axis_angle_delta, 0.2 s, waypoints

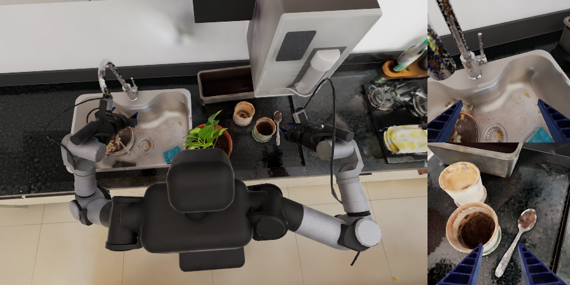R 344 -397 147, 65 34 -68, 42 -91 -5, 47. L 443 310 201, 79 -23 -56, -28 -96 -1, 103. Camera -6 -50 1058, 31 -2 -95, -7 -100 0

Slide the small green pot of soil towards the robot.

right position: 0.0 0.3 -0.6; rotation: 0.08 0.99 0.06 1.0; gripper: 4.6
